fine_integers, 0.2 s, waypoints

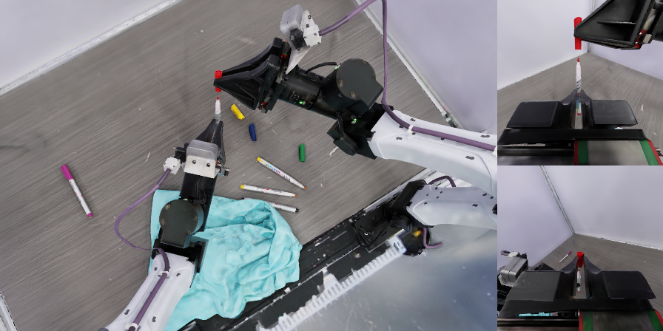R 380 -91 265, 74 66 17, 67 -66 -35, 13. L 347 -45 171, 71 -70 9, -70 -71 0, 9. Camera 157 2 752, 16 -10 -98, -53 -85 0
38017,-9076,26516,-16091,-3013,-16585,1286,34702,-4520,17111,16722,-6894,18362,885

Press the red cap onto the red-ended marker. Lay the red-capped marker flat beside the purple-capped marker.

37882,-9068,26394,-16137,-2982,-16527,0,34749,-4454,16823,16831,-6905,18254,0
